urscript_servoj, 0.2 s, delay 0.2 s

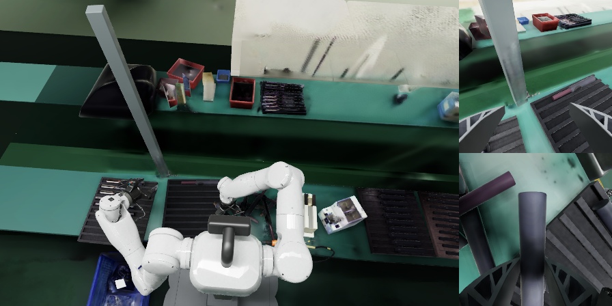R joints 8 -89 -50 -93 -39 -34 17, 305 33 79, -11 8 -99, -76 63 13, 26. L joints 103 -74 -140 -112 15 37 -82, 363 412 235, 76 -31 -57, -37 -93 1, 90. Camera -154 2 1423, 52 2 -85, 7 -100 2
servoj([0.1478, -1.5454, -0.8774, -1.6182, -0.6887, -0.5968, 0.2970]) # right
rq_move(181) # right
servoj([1.7945, -1.2884, -2.4520, -1.9593, 0.2604, 0.6393, -1.4266]) # left
rq_move(0) # left

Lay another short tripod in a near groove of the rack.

servoj([0.0783, -1.8246, -0.7676, -1.6278, -1.0539, -0.7483, 0.2733]) # right
rq_move(255) # right
